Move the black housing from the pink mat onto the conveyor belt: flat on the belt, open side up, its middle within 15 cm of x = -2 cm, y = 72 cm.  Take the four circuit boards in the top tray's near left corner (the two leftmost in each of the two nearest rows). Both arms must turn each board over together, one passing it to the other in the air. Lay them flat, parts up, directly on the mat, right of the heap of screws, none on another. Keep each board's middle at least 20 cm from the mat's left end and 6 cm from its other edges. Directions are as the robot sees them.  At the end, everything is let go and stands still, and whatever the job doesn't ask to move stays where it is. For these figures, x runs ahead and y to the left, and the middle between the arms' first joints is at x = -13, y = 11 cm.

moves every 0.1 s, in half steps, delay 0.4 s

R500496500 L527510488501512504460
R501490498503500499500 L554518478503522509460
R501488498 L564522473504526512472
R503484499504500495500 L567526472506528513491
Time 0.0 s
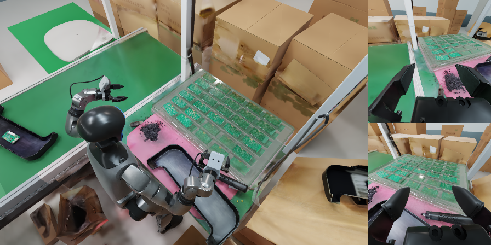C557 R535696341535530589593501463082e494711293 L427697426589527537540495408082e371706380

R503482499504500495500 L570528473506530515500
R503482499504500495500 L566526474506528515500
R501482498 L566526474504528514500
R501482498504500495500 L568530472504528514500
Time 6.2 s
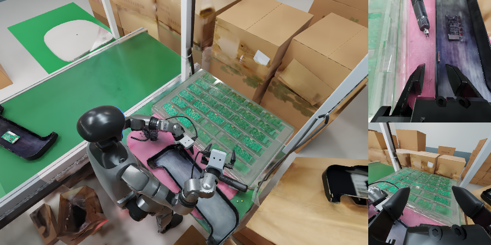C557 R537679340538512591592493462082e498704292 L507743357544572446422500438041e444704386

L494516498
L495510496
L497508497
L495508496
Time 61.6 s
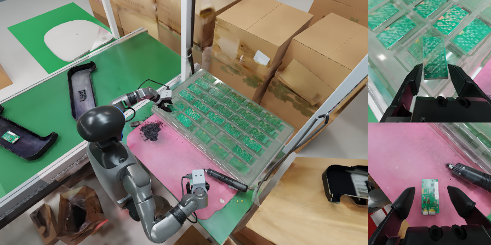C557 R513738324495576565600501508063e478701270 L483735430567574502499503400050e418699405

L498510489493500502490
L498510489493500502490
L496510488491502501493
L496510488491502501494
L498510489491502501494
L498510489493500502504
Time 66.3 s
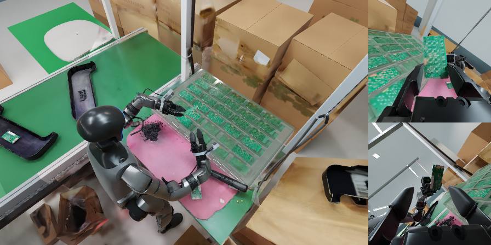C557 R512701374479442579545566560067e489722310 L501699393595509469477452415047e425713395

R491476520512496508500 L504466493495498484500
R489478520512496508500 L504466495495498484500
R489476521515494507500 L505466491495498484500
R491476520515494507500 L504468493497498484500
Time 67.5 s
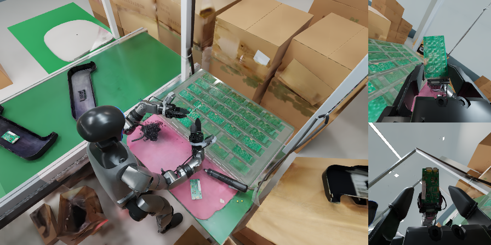C557 R513694382495423564531560574067e486723321 L505692387595489469468447421047e428718389

R487488506503494497500 L497484501
R492492506 L500486500
R495496503 L500490500e508500494
L500494500
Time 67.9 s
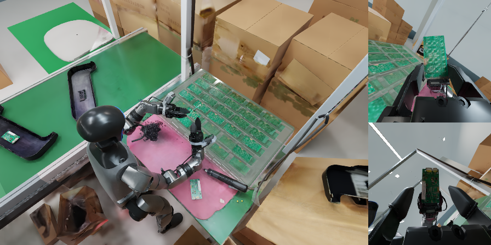C557 R513694382495423563531559574067e485723322 L505692387595488470468447421047e428718389

hold
hold
hold
hold
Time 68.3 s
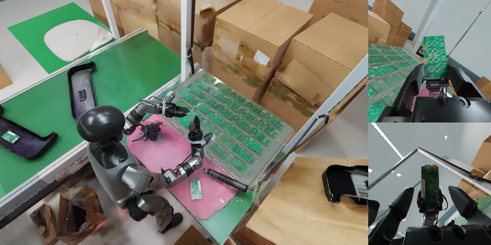C557 R511692383492422562530558576067e486723322 L505690387594486470467448421047e429717389

R500476519499504502500
R502450539499510504500
R502436543501510503500
R504440537502508501500
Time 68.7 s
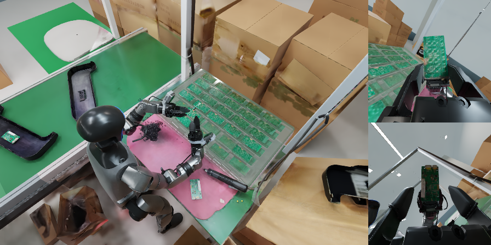C557 R511692383492422562530558576067e485723323 L505690387594486470467449421047e429718389

R503466522
R503486509
R502496501
hold
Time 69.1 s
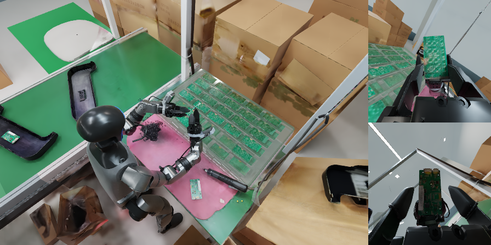C557 R511684390496422563532559574067e485722327 L505690387594486470467449421047e429718389

hold
hold
hold
R500498500500500500470
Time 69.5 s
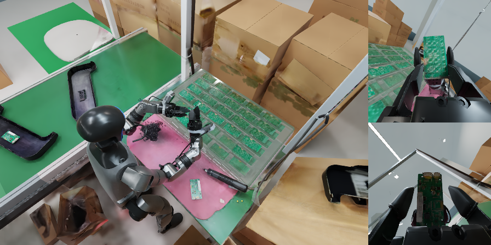C557 R511682391496423563532559574067e485721328 L505690387594486470467449421047e429718388

R500498500500500500470
R500500500500500500482
R500502500498500499492
R500502500498500499492
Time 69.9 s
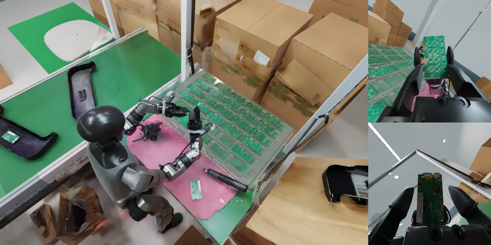C557 R511682391497422563532559574062e485721329 L505690387594486470467449421047e429718388

R500502500500500500492
R500502500
hold
hold
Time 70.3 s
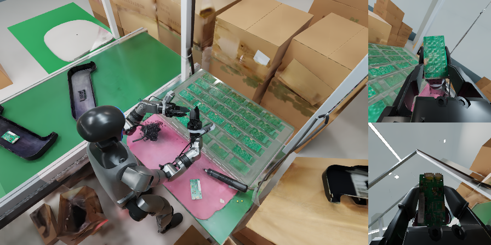C557 R511682391496422563533558574046e485721329 L505690387595486471468449420047e429718388

hold
L500500500498502499522
L500500500498500499522
L501502503499498502514
L501504503
hold
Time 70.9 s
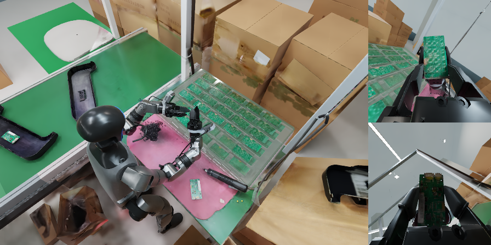C557 R511682391497422563532558574046e485721329 L505690387594486470467449421050e429718388

hold
hold
hold
hold
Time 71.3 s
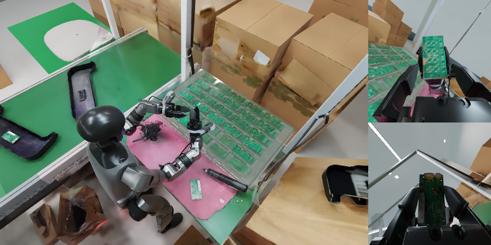C557 R511682391497422563532559574046e485721329 L505690387594486470467448421067e429718388

L480504508
L459506514
R499524483492500493490 L449506521497502497500
R500548464486500487490 L449500521492502491500
R497544465488498485490 L463498515492502491500
R493532470486498478490 L466496518491502490500
R493532472478498471490 L465496522489504488500
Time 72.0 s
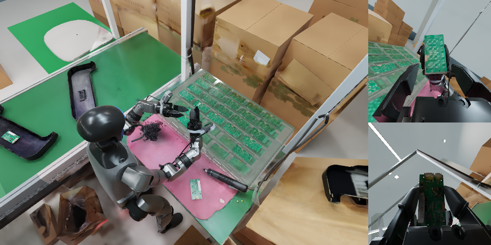C557 R512683391497423563533559574046e485721328 L501691389595487470468448421067e427719389

R496542467471500467490 L461500529486504487500
R494540468472498465490 L463500530484502486500
R493538470472498465490 L464500530482502485500
R495538471470500464490 L465498528482502483500
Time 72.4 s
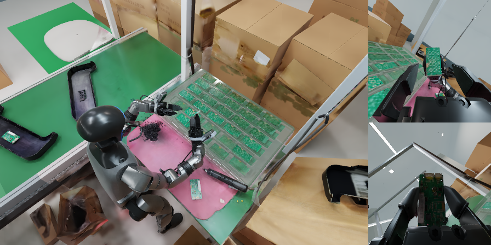C557 R511690385489430570539562568046e487722321 L494691391593481470464446424067e421721389

R496538469471500467490 L466500531484502484500
R498538470471500467490 L467500529484502486500
R498536470472500465490 L467500529484502486500
R500536468470500464490 L467500529484502486500
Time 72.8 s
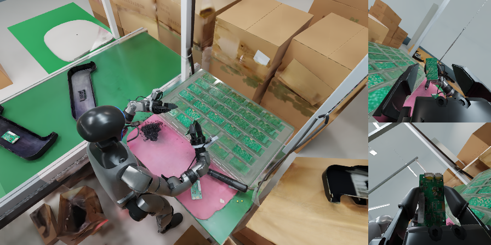C557 R511698380476447581552564557046e490720312 L488691396591471470458442430067e417723388

R500536468472502465490 L467500529484502486500
R502536469472502465490 L469502530484502486500
R502534469472502465490 L470502528484502486500
R505534468472502463490 L469502530484502486500
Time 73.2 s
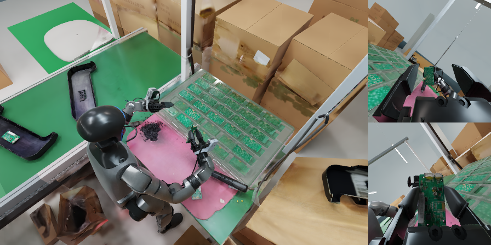C557 R509706374465472590566560545046e493717304 L482691400587459472451439437067e414724387

R503534467472502463490 L467502529484502486500
R505534468472502463490 L467502529484502486500
R506534468472502463490 L468502527484502486500
R508534469472504463490 L468502527484502486500
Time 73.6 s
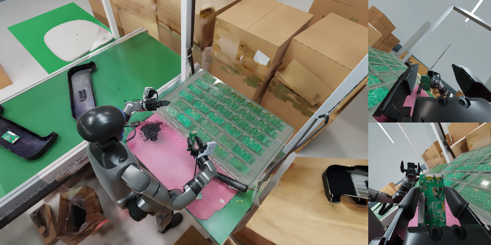C557 R509713370461494592576554536046e494715299 L478691404583451474446438443067e412724387

R508536469472504463490 L468504527483502488500
R508536469473504461490 L468504527483502488500
R510536470471504461490 L468504527483504488500
R510536470471504461490 L468504527484504486500
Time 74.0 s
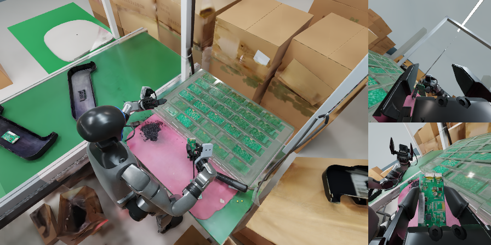C557 R508720364462518591586543528046e494711293 L473691408578442478440438450067e411724387

R510538470471504461490e492492480 L468504527484502486500
R511542468471504461490e489496482 L468502527484502486500
R517546470471504461490 L468502527484502486500
R517550470471504461490 L468502527484502486500
